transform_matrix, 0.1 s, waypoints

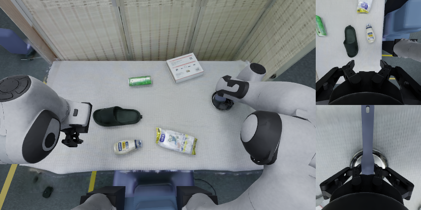R 583 -461 28, 0 0 -100, -99 14 0, 32. L 326 255 307, -2 1 -100, -100 0 2, 85. Camera 187 -24 903, 38 -2 -93, 0 -100 2
right matrix: -0.142 -0.990 0.004 0.583 -0.990 0.142 0.004 -0.461 -0.005 -0.004 -1.000 0.028; gripper: 0.032
left matrix: 0.003 -1.000 -0.017 0.326 -1.000 -0.003 0.008 0.255 -0.008 0.017 -1.000 0.307; gripper: 0.085

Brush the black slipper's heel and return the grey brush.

right matrix: -0.140 -0.990 -0.002 0.577 -0.990 0.140 0.005 -0.440 -0.005 0.003 -1.000 0.082; gripper: 0.000
